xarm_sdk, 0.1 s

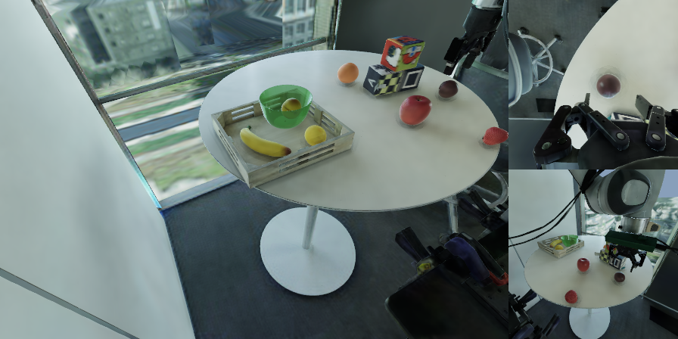R 563 -315 87, 0 0 -100, -1 100 0, 78. Camera 152 530 448, 66 -25 -71, -43 -90 -8
arm.set_servo_cartesian([563.2, -314.7, 87.2, 180.0, 0.2, -179.6])
arm.set_gripper_position(752)

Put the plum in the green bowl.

arm.set_servo_cartesian([563.5, -316.1, 78.8, 180.1, 0.5, -179.6])
arm.set_gripper_position(757)
